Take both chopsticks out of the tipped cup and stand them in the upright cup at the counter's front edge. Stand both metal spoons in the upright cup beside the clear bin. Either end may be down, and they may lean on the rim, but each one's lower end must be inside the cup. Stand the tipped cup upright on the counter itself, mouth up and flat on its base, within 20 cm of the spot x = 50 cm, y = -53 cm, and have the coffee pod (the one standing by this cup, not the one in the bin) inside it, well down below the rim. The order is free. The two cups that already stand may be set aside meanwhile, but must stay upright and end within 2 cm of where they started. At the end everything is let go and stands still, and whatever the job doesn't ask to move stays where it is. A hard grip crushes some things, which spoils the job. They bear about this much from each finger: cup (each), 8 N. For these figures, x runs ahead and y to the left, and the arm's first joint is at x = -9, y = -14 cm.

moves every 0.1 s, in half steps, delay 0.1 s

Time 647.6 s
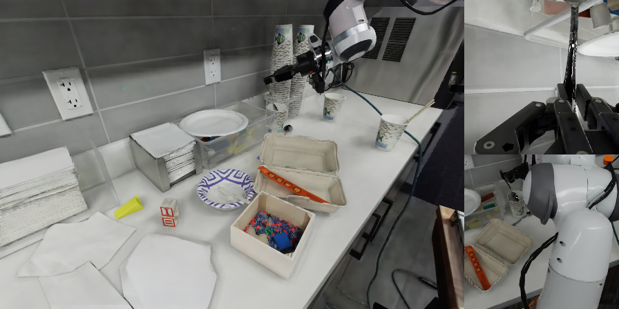C533 R532556461409540509488495401017e639477360

R499556510506502500490
R499548510506504500490
R499542512507504498490
R499538510507504498490
R499530510507504498490
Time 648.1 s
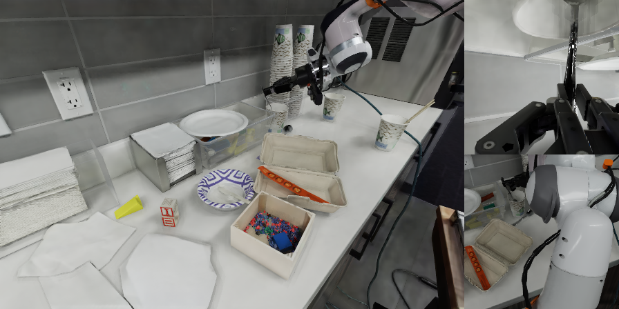C533 R533564461409540509488495401017e639481363

R499526510505504497490
R499526510505502497490
R499528510505502497490
R499530512506502500490
R499530512506502500490
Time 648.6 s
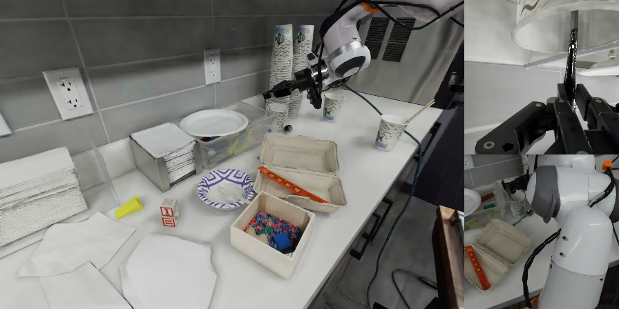C533 R533568460409540509488495401017e638482365

R499524512506504500490
R498516514506504500490
R498510514507504498490
R498508514507504498490
R498506514507504498490
